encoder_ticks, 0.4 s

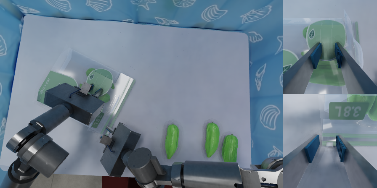R joints -26 112 147 61 -137 34 58, 322 131 26, 28 51 -81, 87 -49 0, 35. L joints -111 -95 131 -103 -3 93 -15, 494 161 69, 44 -24 -86, -49 -87 0, 29. Camera 402 12 637, 12 -4 -99, -5 -100 4
1755,3328,3724,2745,493,2434,2703,35,782,962,3543,881,2016,3102,1881,29

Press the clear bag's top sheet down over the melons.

1746,3331,3723,2736,489,2437,2704,36,782,962,3543,881,2016,3102,1881,30
